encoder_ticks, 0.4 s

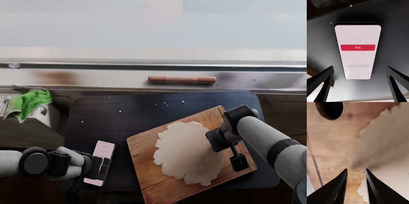R joints -63 52 -90 -74 -105 -46 8, 366 -342 33, 0 0 -100, -39 92 0, 31. L joints -68 49 -104 -117 -65 -13 -49, 274 91 46, 18 -2 -98, 18 98 1, 89. Camera 170 -152 750, 45 6 -89, 5 -100 -5
1331,2636,1028,1202,855,1526,2140,31,1279,2606,865,713,1307,1900,1493,89

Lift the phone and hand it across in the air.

1296,2659,1022,1168,873,1499,2133,42,1341,2568,860,773,1272,1927,1513,89
